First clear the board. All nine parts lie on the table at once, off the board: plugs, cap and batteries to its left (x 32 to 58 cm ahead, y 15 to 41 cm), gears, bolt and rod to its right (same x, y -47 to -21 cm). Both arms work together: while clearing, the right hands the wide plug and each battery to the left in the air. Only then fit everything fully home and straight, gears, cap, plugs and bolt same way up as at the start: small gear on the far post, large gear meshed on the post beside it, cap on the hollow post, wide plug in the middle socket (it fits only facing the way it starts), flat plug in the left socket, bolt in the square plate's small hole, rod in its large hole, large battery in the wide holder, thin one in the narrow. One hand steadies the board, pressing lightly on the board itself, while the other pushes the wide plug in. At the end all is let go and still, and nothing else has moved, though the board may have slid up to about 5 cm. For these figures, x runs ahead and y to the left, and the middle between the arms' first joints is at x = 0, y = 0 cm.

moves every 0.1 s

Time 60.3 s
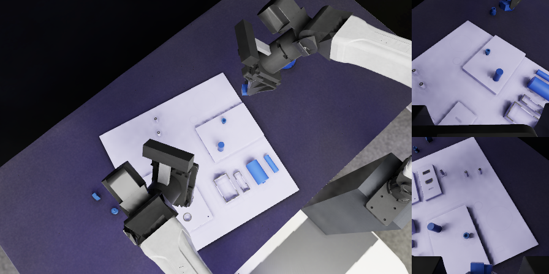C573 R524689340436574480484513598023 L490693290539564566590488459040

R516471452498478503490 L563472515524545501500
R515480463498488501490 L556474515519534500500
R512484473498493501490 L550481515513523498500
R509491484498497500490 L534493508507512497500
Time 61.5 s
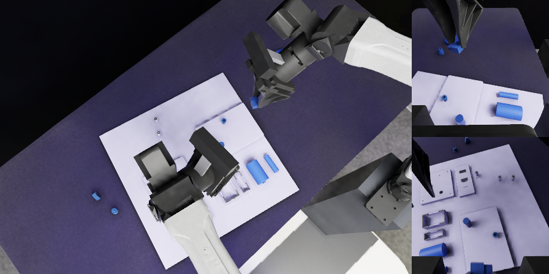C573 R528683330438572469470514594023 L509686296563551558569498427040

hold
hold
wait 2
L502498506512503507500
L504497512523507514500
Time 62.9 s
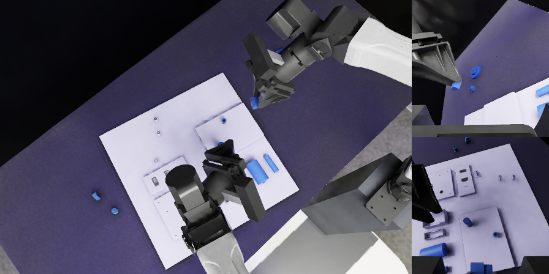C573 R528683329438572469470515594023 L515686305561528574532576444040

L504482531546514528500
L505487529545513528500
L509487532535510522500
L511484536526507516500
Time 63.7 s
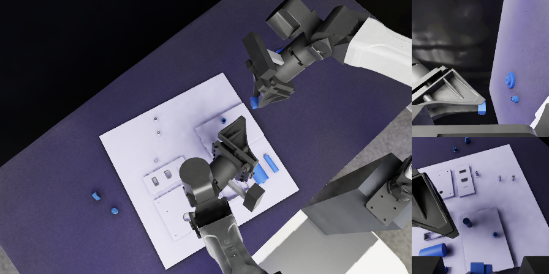C573 R528683329438572469470514594023 L519681317568512573501599483040

L495500508
L496502508
L496502507
L497501506
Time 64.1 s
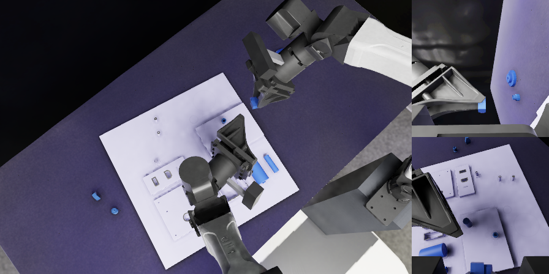C573 R528683329438572469470514594023 L518681318567511573500599484040

L498500503
L499500502
hold
hold
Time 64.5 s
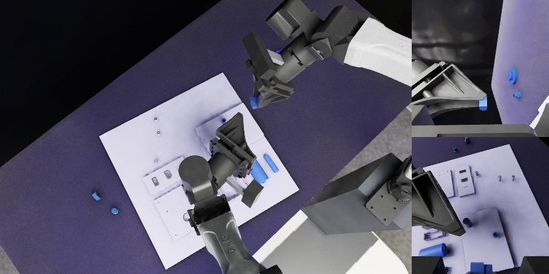C573 R528683329438572469470514594023 L518681319566511574500599485040

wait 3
L507501508
L514502516
L518503521
L516502520
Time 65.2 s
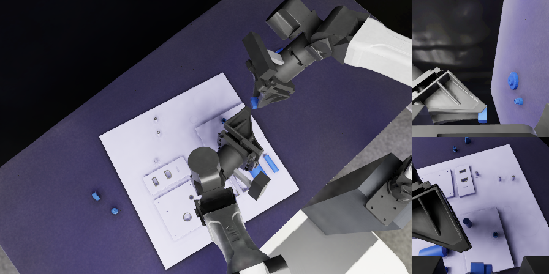C573 R528683329438572469470514594023 L522682323568512573500599484040

L510501516
L505500513
L502499509
L501500506
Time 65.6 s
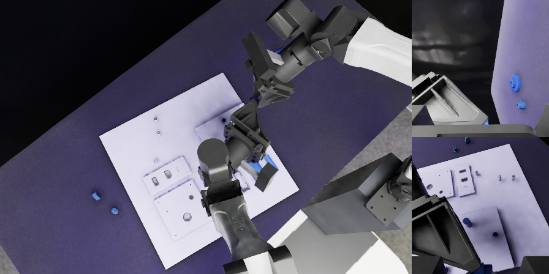C573 R528683329438572469470514594023 L526683328567512573500599484040

L500500503
hold
hold
hold
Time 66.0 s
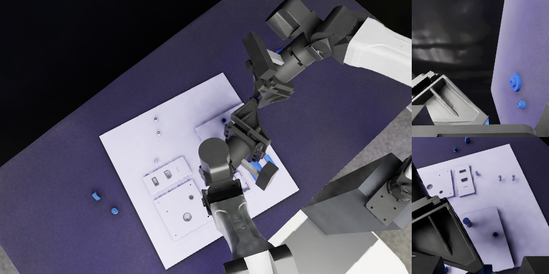C573 R528683329438572469470514594023 L526683328566512574500599484040

L499500500500500500460
L500500500500500500460
L500500500500500500475
L500500500500500500491
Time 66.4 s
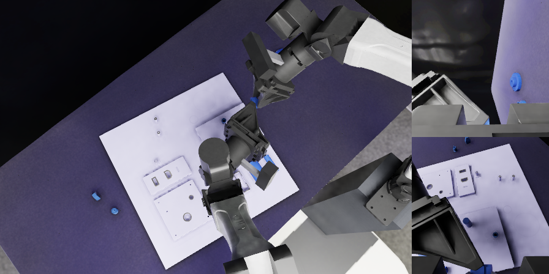C573 R528683329438572469470514594023 L526683328566512574500599484009

L500500500500500500491
L500500500500500500491
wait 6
R500499501500500500532
R500500500500500500532
R500499500500500500529
R500499500500500500509
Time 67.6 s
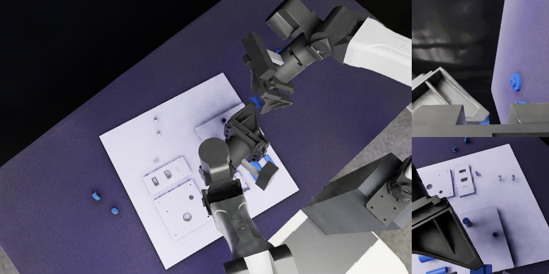C573 R528683330438572469470514594055 L526683328566512574500599484009

R504495502
R507491504
R511488505 L487500487498499498491
R512483506 L474499473496497497491
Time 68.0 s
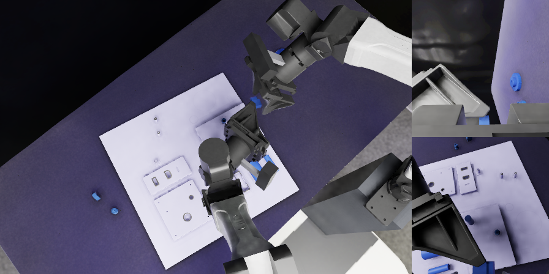C573 R529683329440573468470516594054 L525683328566512574500599484009

R512479508 L458503453488492488491
R512476508 L445503437481486480491
R511476505501500501490 L444503431476484474491
R511477502501501501490 L447507431473484470491
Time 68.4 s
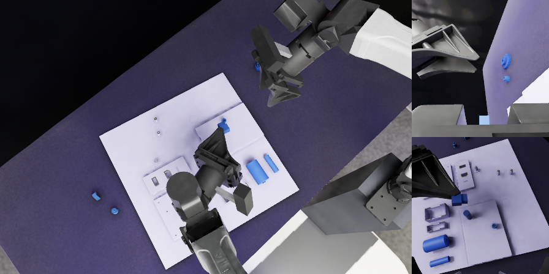C573 R532680332440574469471516594043 L505683311553514584520594472009

R499490493503507496500 L451514431471484467491
R488503485505513492500 L454522428469484465491
R480513480507518489500 L458527426467484462491
R475518477508521488500 L460525426468484461491
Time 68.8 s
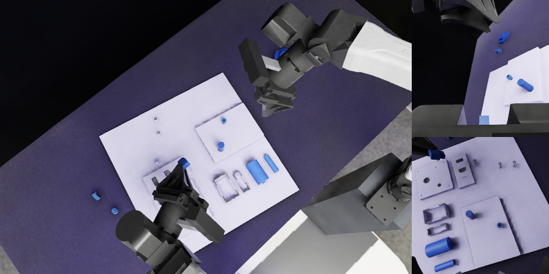C573 R529684325447581475479516596045 L483686291537523590554573459009

R474518484509524488500 L461519427470485463491
R473519492510527488500 L465519426471485463491
R472525493509528487500 L469525425470485460491
R471527492509528486500 L472526422470483458491
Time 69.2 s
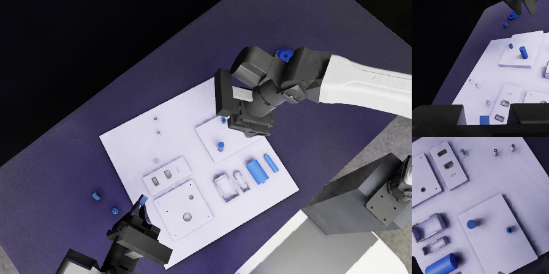C573 R522693316458590491500510599045 L461689271527536589581541459009

R470522492509526489500 L472522422471484461491
R471516492509523492500 L473517424472485465491
R476512493506518496500 L477521432481492476491
R480511493504513498500 L480527438489497485491
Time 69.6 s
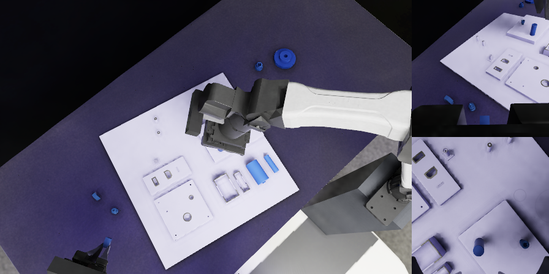C573 R513702310467594503516503599045 L444695249522549584595509469009

R488505498503509500500 L496540458494501490491
R491498502502506502500 L506549476496503492491
R492493505502504503500 L511544491497504495491
R492491505502503504500 L510538498498504497491
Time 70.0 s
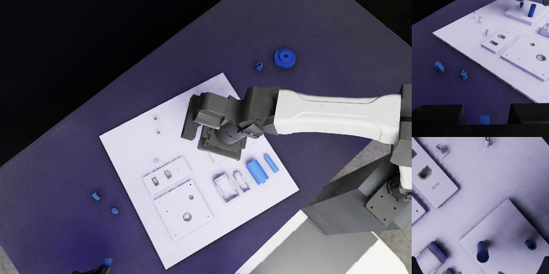C573 R513704309470595505521501598045 L442709240527550582595499470009

R492491505502502504500 L505528499
R492491504501502504500 L503521499
R493492504501502503500 L503515499
R494493503 L505512500
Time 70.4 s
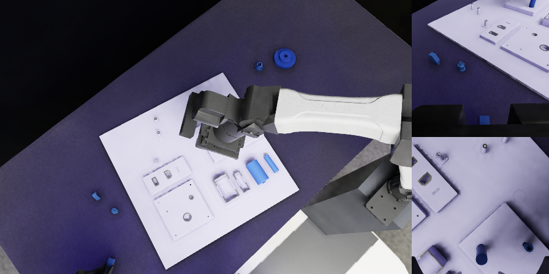C573 R511703310467594507522501597045 L442715240527551582595500469009

R497497501 L506509500
L506506499
R502502500 L506505499
R503502500 L507505499
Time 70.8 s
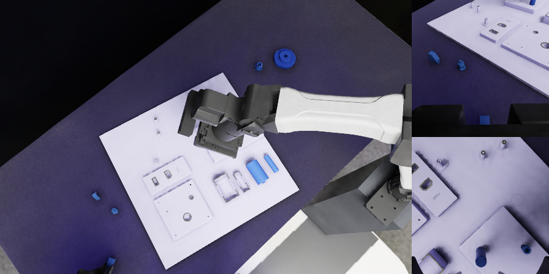C573 R510702310466594507523501597045 L442716240527551582595500468009

R502502499 L507504499
R502502499 L505503499
R502502499 L503502499
R502502500 L503502499
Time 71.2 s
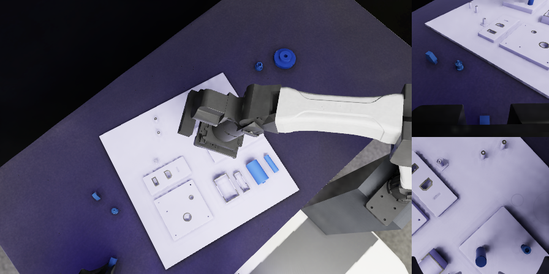C573 R510702310466594507523501597045 L443716240528551582595500468009

R502502499 L503502499
R502502499 L503502499
R502502499 L502502499
R502502500 L502502499
R502502500 L502502499
